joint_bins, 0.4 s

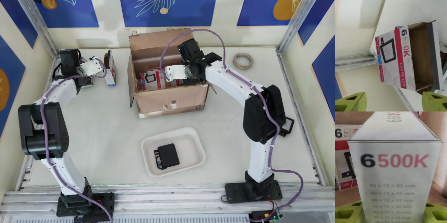R joints 28 111 95 -40 12 -71, 462 -105 160, 58 8 -81, 81 7 58, 37. L joints 2 105 74 -6 -8 72, 521 343 157, 78 16 -61, -53 -34 -77, 45. Camera -175 18 942, 51 -3 -86, -7 -100 -1

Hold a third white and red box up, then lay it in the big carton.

127 132 118 144 126 127 70 130 134 131 131 126 123 121
